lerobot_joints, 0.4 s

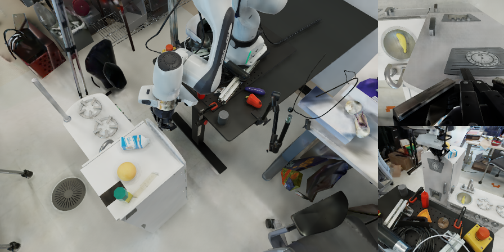R joints 22 17 -6 -133 -2 163 15, 553 150 682, 20 1 -98, -7 100 0, 0. Camera 715 552 1535, -27 -36 -89, -80 60 0
{"j1.pos": 21.5, "j2.pos": 17.1, "j3.pos": -5.6, "j4.pos": -133.4, "j5.pos": -2.2, "j6.pos": 162.5, "j7.pos": 14.9, "grip.pos": 0}

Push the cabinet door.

{"j1.pos": 20.7, "j2.pos": 18.2, "j3.pos": -4.8, "j4.pos": -130.4, "j5.pos": -1.6, "j6.pos": 159.2, "j7.pos": 12.7, "grip.pos": 0}
